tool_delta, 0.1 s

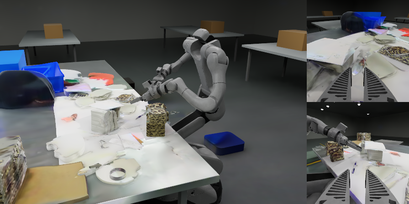R -9 674 2168, -40 28 -87, -91 1 42, 46. L -147 692 1908, -78 48 39, 44 -1 90, 36. Camera 821, 0 34 94, 100 0 0

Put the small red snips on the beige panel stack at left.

R500500500500500500499 L497510531501498500509
